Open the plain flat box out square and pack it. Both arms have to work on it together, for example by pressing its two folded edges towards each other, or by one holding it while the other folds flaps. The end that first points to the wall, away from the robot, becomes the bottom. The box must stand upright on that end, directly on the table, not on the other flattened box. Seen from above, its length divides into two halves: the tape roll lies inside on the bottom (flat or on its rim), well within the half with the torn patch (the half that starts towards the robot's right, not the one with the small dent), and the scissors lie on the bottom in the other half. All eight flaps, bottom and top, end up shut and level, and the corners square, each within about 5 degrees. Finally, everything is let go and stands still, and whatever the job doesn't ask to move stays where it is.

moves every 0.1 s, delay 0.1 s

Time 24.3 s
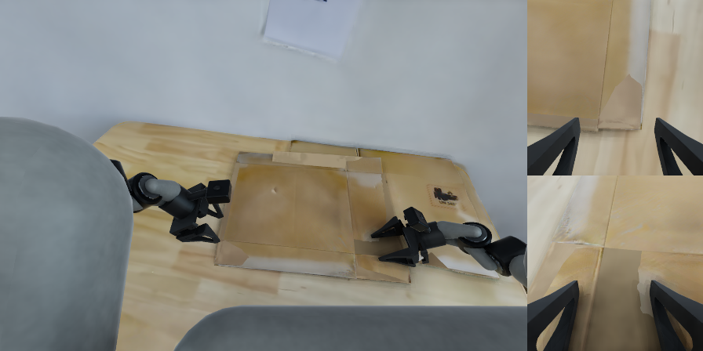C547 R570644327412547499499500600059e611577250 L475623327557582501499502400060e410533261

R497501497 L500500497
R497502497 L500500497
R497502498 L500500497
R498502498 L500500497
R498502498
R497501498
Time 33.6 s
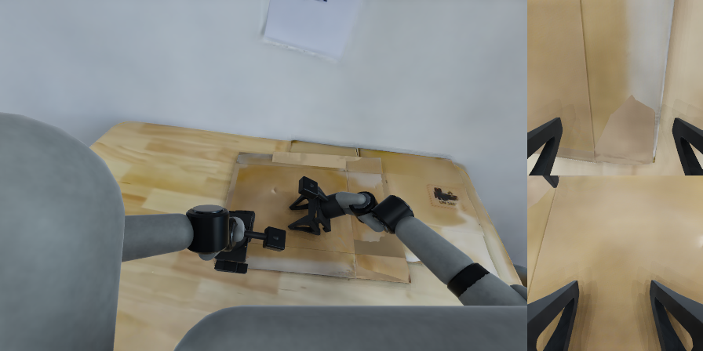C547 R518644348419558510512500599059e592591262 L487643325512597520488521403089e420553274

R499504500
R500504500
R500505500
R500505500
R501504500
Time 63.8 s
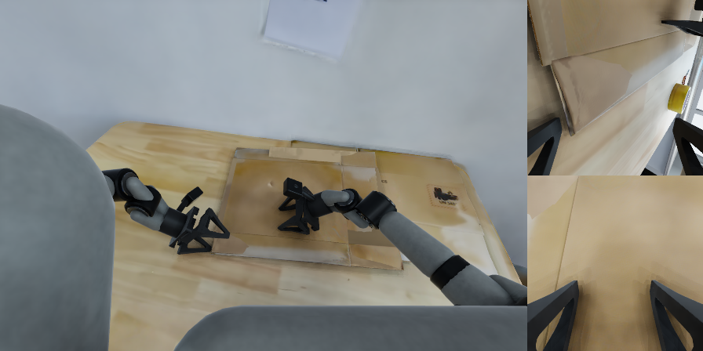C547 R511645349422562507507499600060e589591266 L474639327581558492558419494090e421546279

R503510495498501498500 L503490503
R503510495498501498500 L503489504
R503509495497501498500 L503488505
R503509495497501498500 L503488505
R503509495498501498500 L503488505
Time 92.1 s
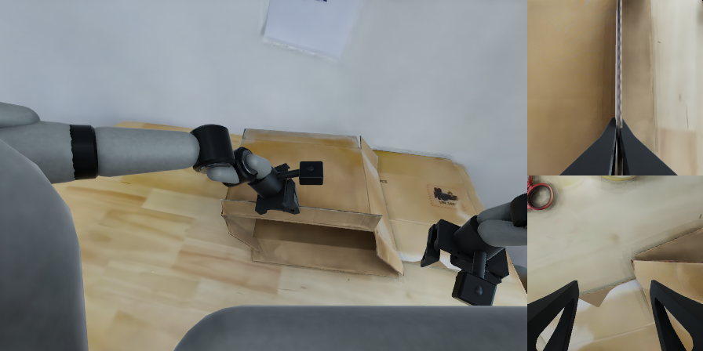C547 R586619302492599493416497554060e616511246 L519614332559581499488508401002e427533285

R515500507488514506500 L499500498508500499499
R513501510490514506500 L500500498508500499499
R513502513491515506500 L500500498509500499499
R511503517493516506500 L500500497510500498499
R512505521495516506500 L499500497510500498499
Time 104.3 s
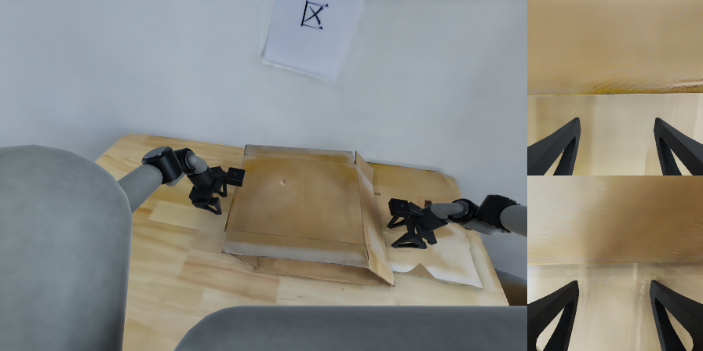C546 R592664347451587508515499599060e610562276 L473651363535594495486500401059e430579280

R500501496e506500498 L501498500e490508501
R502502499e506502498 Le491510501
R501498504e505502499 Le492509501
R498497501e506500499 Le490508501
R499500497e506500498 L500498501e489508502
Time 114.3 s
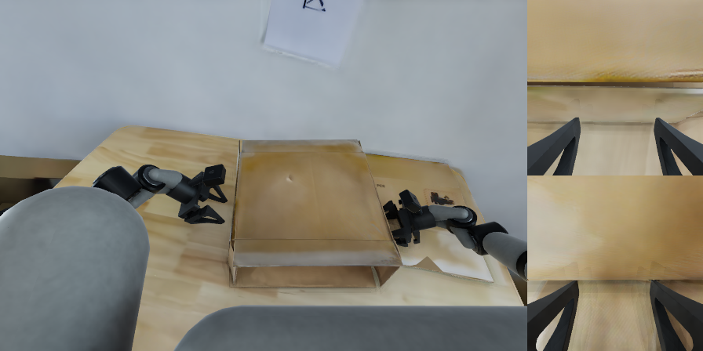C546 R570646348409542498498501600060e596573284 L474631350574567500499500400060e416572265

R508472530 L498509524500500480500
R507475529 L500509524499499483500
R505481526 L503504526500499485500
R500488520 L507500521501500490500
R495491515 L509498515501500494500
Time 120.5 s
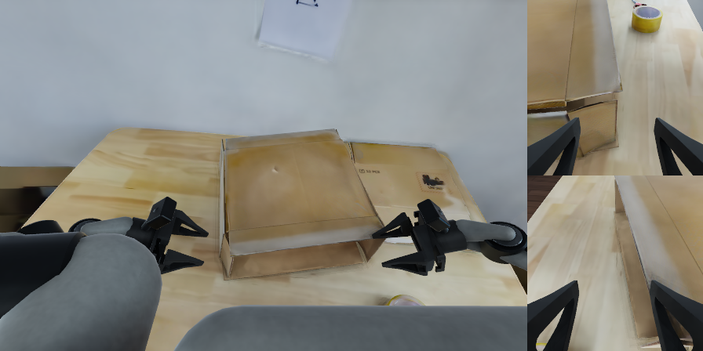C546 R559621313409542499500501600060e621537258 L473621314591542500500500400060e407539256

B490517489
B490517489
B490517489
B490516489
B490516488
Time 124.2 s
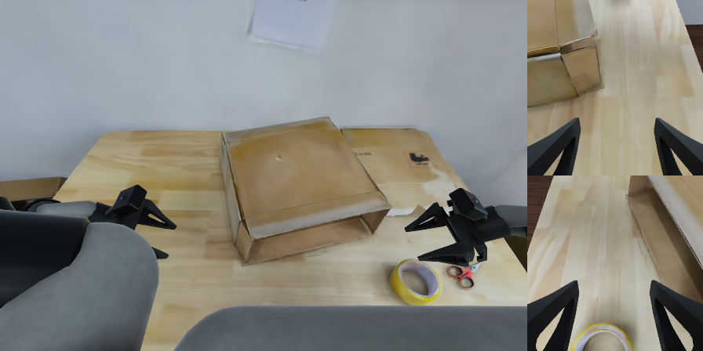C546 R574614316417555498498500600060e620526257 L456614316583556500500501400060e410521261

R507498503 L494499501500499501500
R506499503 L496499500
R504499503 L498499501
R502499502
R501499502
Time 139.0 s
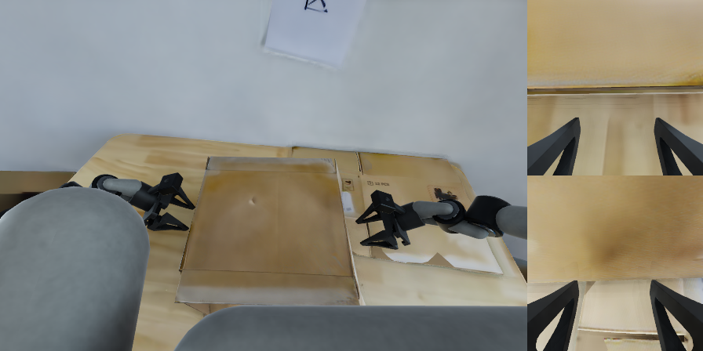C547 R566647336427568507508498600060e616552269 L460636341575566495492501400060e418572259

R491512495 L504494501e496490502
R490508497 L509499500e497493502
R492505498 L513499500
R494504497 L510498502
R496503497 L509500501
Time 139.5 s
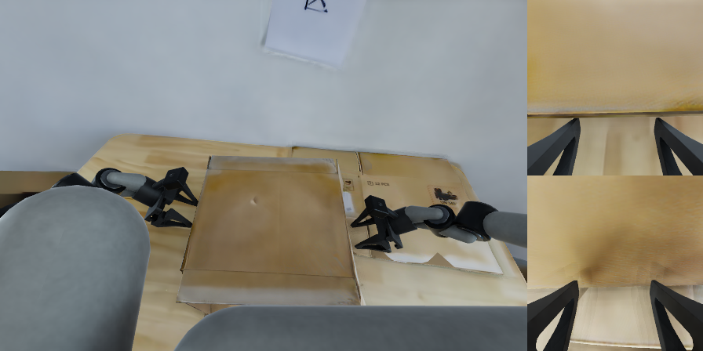C547 R563651336426567506507499600060e614556271 L463634340575566495492501400060e416569258

R496502497 L509500500
R496502497 L506501500
R496502497 L506501500
R496502497 L507501500
R496502498 L509501500
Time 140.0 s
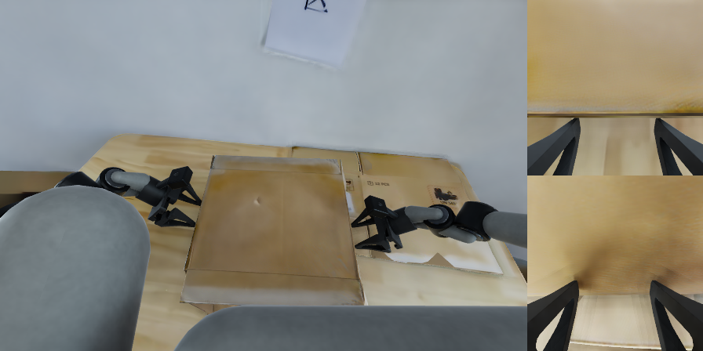C547 R563651336426567506507499600060e614556271 L465633340574567495493500400060e416568258

R497502498 L509501500
R497502499 L509501500
R496502498 L510501500
R496502498 L508501499
R495501498 L506501500
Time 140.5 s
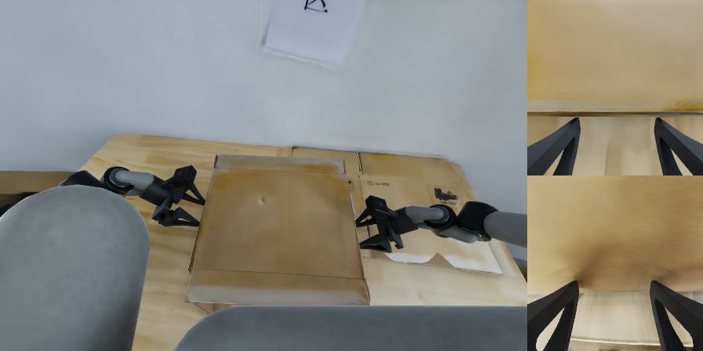C547 R564651336427568506507499600060e614556271 L468633340575566495493500400060e416568258

R495501498 L505502500
R495501498 L504502499
R495501498 L504502499
R495501498 L504502499
R495501498 L504502499
R495501499 L503502500
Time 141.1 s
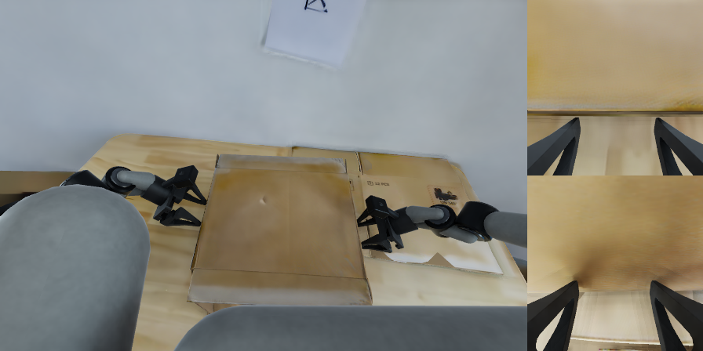C547 R564651336427568506507499600060e614556271 L468633340575566495493501400060e416568258

R495501498 L502501500
R495501498
R495501498
R495501498
R495501498 L501501500
R495501498 L502501500
R495501498 L502501500
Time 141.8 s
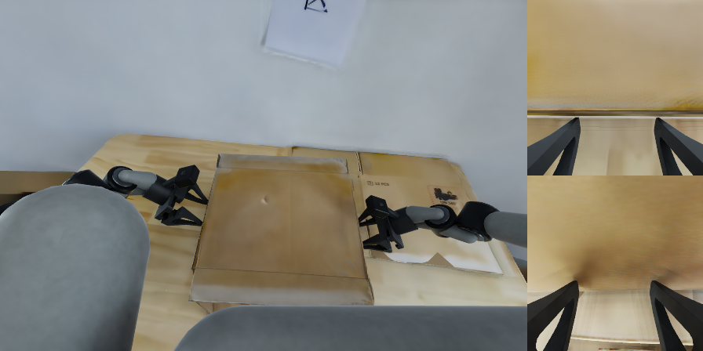C547 R564651336427568506507499600060e614556271 L469632341575566495493501400060e416568259

R495501498 L502500500
R498501498 L498501500
R501501498 L494501501
R506497498499500503500 L486505501500500498500
R510494498499499504500 L481507502500500496500
R510488499500500508500 L483513500498499493500
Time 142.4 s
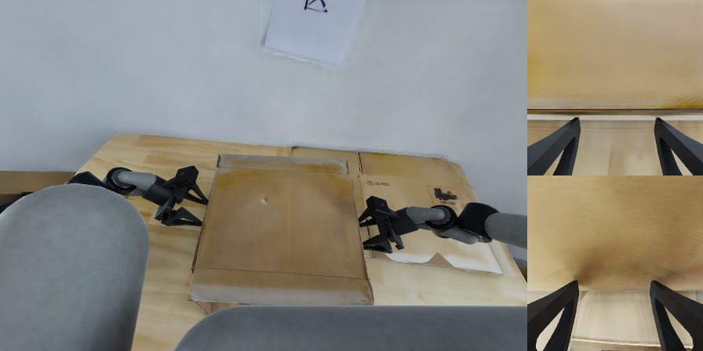C547 R563650334424565503505501600060e615557270 L467634340576564495492501400060e418571259

R508485503501501510500 L489512501499499490500
R506486501501501510500 L494512500499499489500
R506494500500501505500 L495508500499499494500
R506495500500501504500 L494505501499499496500
R505492502501501505500 L493504501500500495500
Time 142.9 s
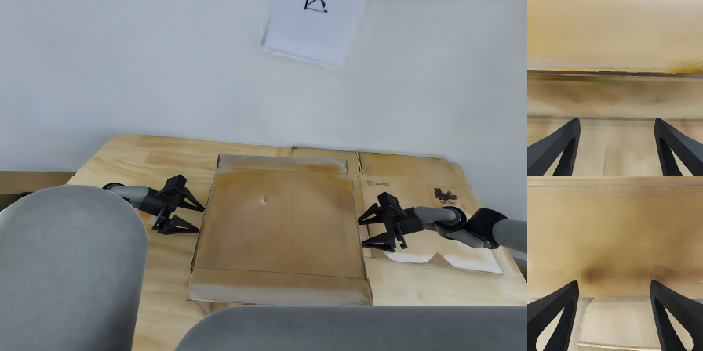C547 R563645334415553504505501600060e615559269 L466640340585553494493500400060e422578261

R506491503501501505500 L493505502500500495500e505503509
R505493501500501504500 L494504502500500496500e504500510
R505494501500501504500 L494501503500500496500
R505494502501501504500 L494503502500499496500
R506494502501501503500 L495505501499499496500
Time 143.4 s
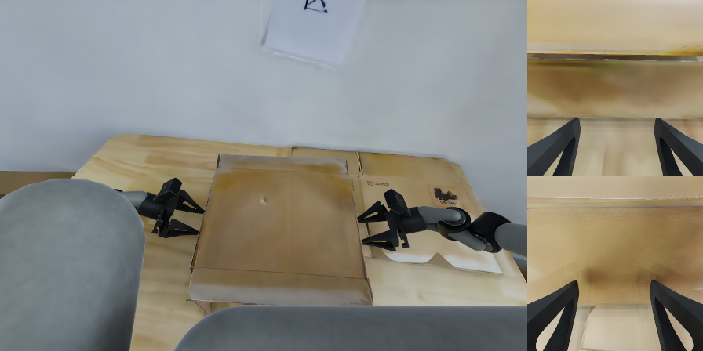C547 R564642334411546505505500600060e615560269 L465642340589546494493500400060e425580263

R505495502 L494502501
R505497502 L494500501e500495506
R505497502 L493498502e498494505
R505497502 L492499502
R505497502 L492500502
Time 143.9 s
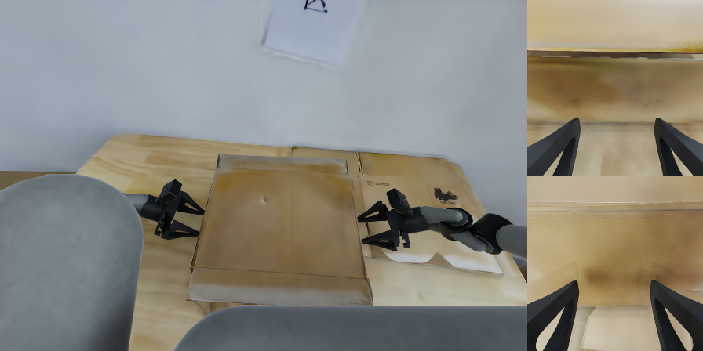C547 R564641334411545505505501600060e615560268 L466643340590543492492499400060e426580265

R505498502 L492500502
R503498502 L494500502
R502499502 L496500501
R502499501
hold
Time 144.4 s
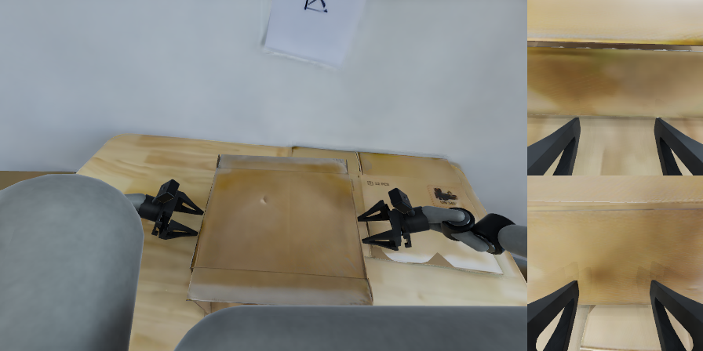C547 R564641334411544505506500600060e615560268 L464643340590544493493499400060e426580265

hold
hold
hold
R497501500500500502500 L509502500501501499500
R494501499500501503500 L519503499501501498500
R493501500 L521502499
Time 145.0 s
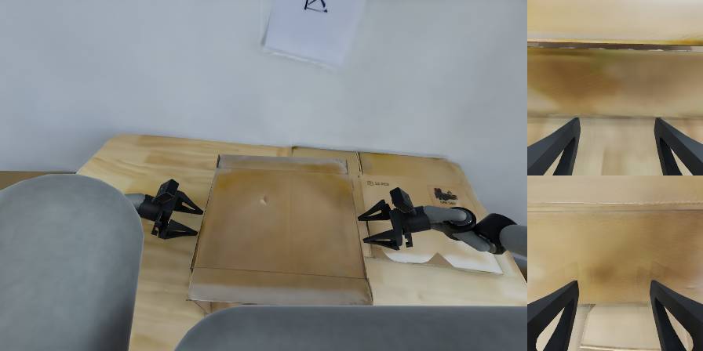C547 R565640335410544506506500600060e615560268 L465642341590543495494501400060e426580265

R490502498 L519501499
R489499499 L514501497
R489497499 L512499497e495492502
R492497499 L509495498e493489502
R492494501 L508493498
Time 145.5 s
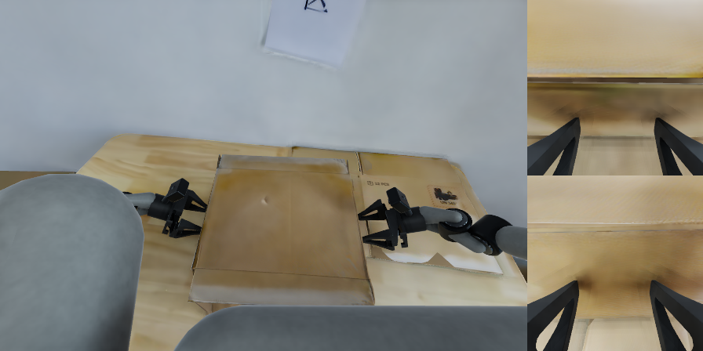C547 R562639334410542506507500600060e615559268 L471642340590543494493501400060e425579264

R494491501 L507487500
R494488501 L507485500
R493491501 L507490500
R493496501 L506496500
R493499500 L506499499
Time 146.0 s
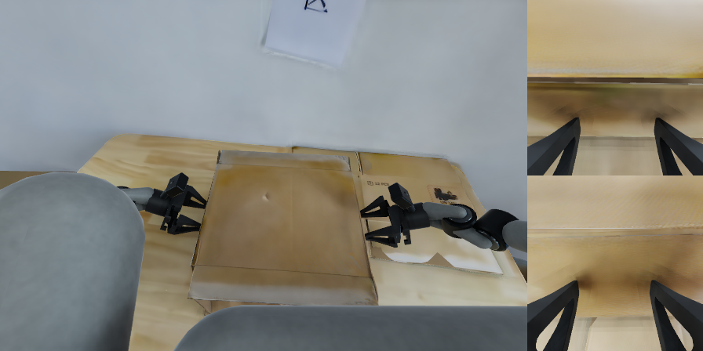C547 R562636334410544507507500600060e617556267 L471637340590543494493501400060e422575264

R493499500 L507500499
R493499500 L507500499
R493499500 L507500499
R494498501 L506499499
R493498501 L506499499
R493498501 L506499499
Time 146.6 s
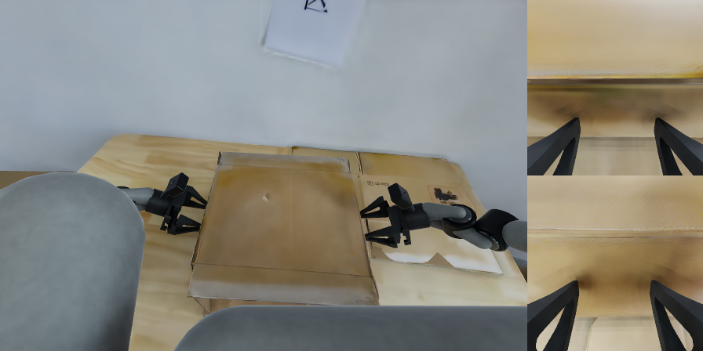C547 R562636334410544507508501600060e617556267 L471637340590543494493501400060e421574263

R494498501 L506499499
R493497490 L505498485500500498500
R492495479501498501500 L504496472500499498500
R491496470500496501500 L502497462499499499500
R491494471501496502500 L502500458498499499500
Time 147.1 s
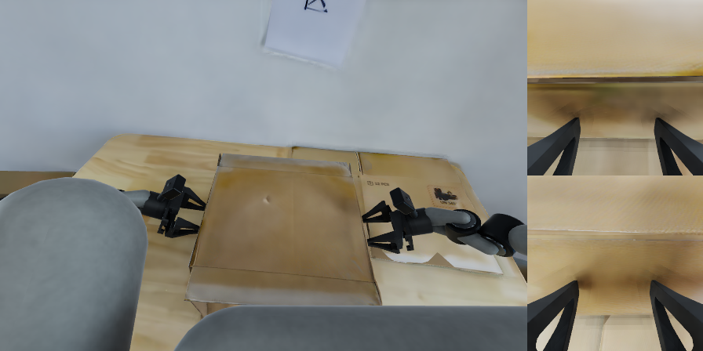C547 R562636327411545505507502600060e618553265 L471635333590543496496501400060e417569259

R490494475501496502500 L501499463
R490496478501497502500 L502500470500499499500
R491497482502497502500 L503500475
R492497489502498502500 L504499484
R492497491 L504499487
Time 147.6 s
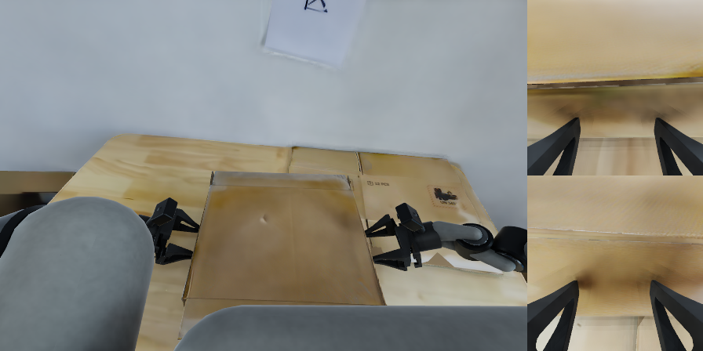C547 R561635319411545503503501600060e620549262 L469635321590544498498500400060e412559253

R493498490 L504499486500500498500
R493499489500498502500 L505499484
R493499490 L505500486
R493499491 L505499490
R493498492 L505499491
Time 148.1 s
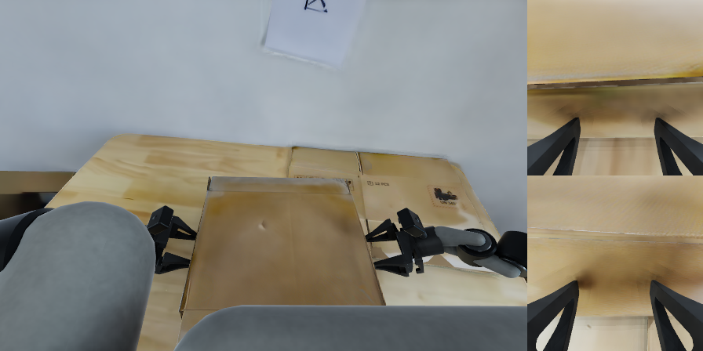C547 R560635315410545502503501600060e620548261 L469635316590543499499500400060e411556252

R493499493 L506499491
R493499493 L505499491501500499500
R493499493501498502500 L506499491
R493499493501498502500 L505499492
R493499494 L505499495
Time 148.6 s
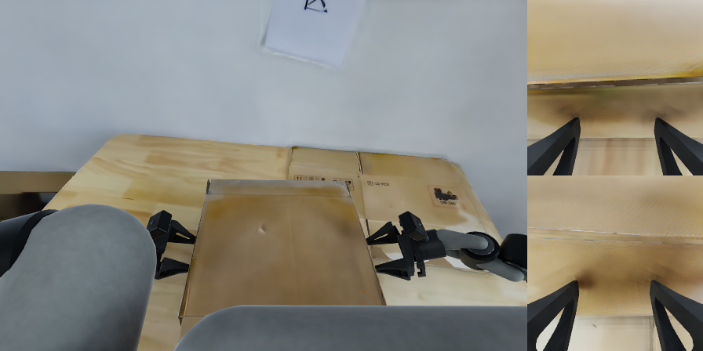C547 R560635314411545502503500600060e621547260 L469635314590543501501500400060e410554252

R493499495 L505499496
R493499496 L506499496
R493499496 L506499497
R493499496 L506499497
R493499496 L505499497
R493499496 L505500497
R493499496 L505500497
R493499496 L505500497 B496502497
R493499497 L506499497 B493506494
R493499497 L506499497 B489509492
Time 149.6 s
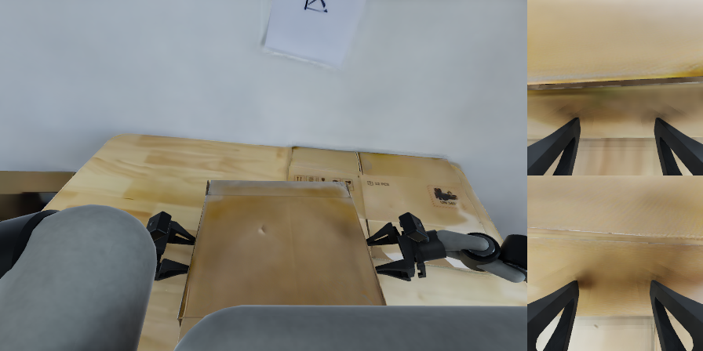C547 R560635313411545502503500600060e620547259 L469634314590543501501500400060e410553252

R493499496 L505499497 B486511491
R493499496 L505499497 B486513490
R493499496 L506499497 B486513491
R493499497 L506500497 B486513491
R493499497 L505500497 B486513491
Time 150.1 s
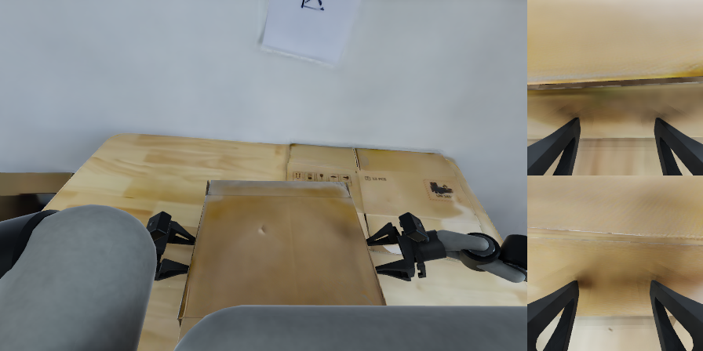C546 R557634315411545501502500600060e618547262 L465634315590543502502500400060e407553253

R493499497 L506499497 B486513491
R493499497 L506499497 B486513491
R493499497 L505499497 B486514491
R493499496 L506499497 B486514490
R493499496 L505499497 B486514490
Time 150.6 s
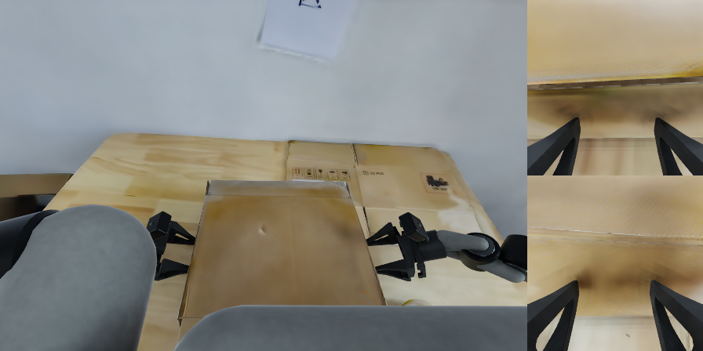C546 R554633316411545502502500600060e615546262 L463633315590543501501500400060e405552253

R493499497 L505499497 B486514491
R493499497 L505499497 B486513491
R493499497 L506500497 B486513491
R493499496 L506500497 B486513491
R493499496 L505499497 B486513491
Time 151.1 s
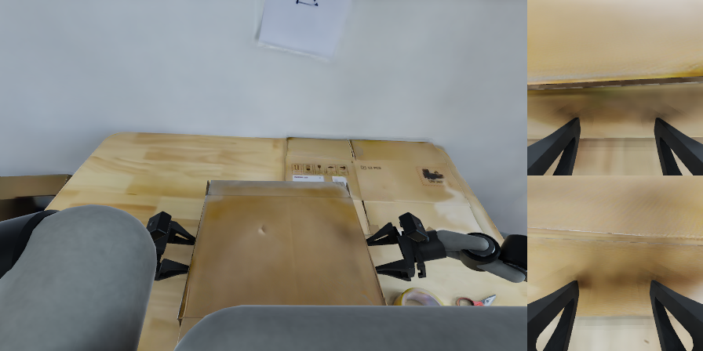C547 R559633312411545502503500600060e619546259 L467633312590543501501500400060e409552251

R493499497 L506499497 B486513491
R493499497 L506499497 B486514490
R493499497 L505499497 B486514490
R493499497 L505499498 B486514491
R493499497 L506499497 B486513491
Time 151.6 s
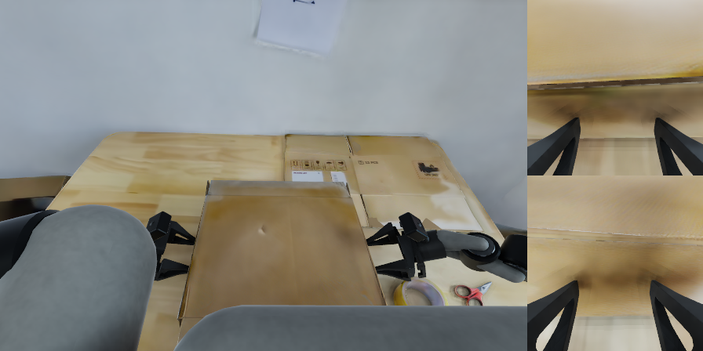C547 R557635316411545501502500600060e618547263 L466634316590543502502500400060e408553253

R493499496 L505500497 B486513491
R493499497 L505500497 B486513491
R493499497 L506499497 B486513491
R493499497 L506499497 B486514491
R493499496 L505499497 B486514491
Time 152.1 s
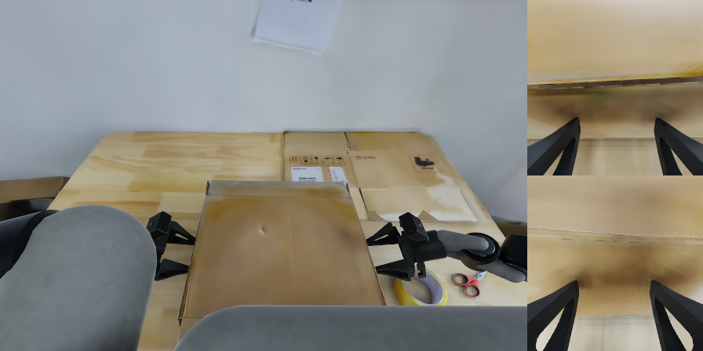C546 R559634315411545501502500600060e620547263 L468634315590543501502500400060e410553253

R493499496 L505499498 B490510493
R493499497 L506499497 B493507496
R493499497 L505500497
R493499497 L505499497
R493499497 L506499497
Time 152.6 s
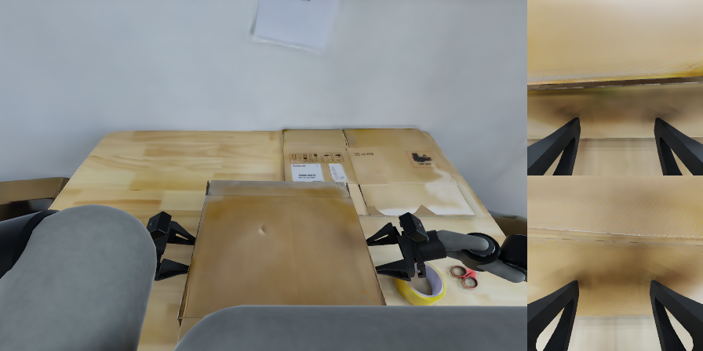C547 R560635315411545501502501600060e621547262 L468635315590543501502500400060e410553252

R493499497 L505499497
R499504484 L511504485
R505509471 L518509472
R505514468 L518512468
R502516473 L513512474499502498500
R500512485 L505509486
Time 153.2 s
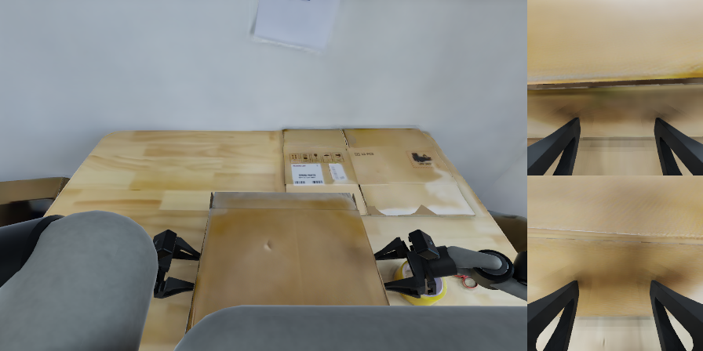C547 R563639307411545501501500600060e621547260 L472639306590544501501500400060e410553251

R502512490 L500509492
R507507495 L492506496
R513502497500499499500 L486502498501501501500
R516486501500499494500 L484485500500501506500
R517472506500500490500 L484471504500501510500
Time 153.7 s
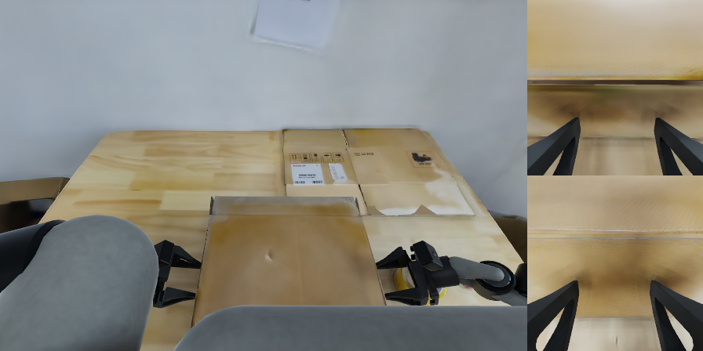C547 R565639304410544499500501600060e621546259 L470639303590543500500500400060e411550251

R514459516499500486500 L491459512501501514500
R510458523498500484500 L495459514501500516500
R502468529495499486500 L504471511500500516500
R498482531492499488500 L508484510500500515500
R496491527492499490500 L510491507501500512500
